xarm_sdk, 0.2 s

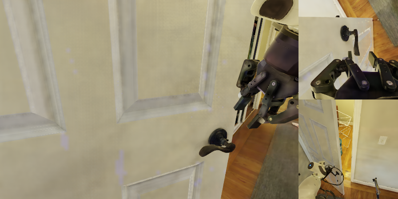R 461 156 242, 37 -22 -90, -72 55 -43, 44. Camera 409 514 374, 64 -70 -31, -74 -67 0
arm.set_servo_cartesian([460.9, 155.7, 242.3, -154.4, 2.8, -126.1])
arm.set_gripper_position(431)

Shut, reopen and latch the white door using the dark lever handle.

arm.set_servo_cartesian([467.3, 164.5, 219.8, -152.1, -2.1, -122.7])
arm.set_gripper_position(426)
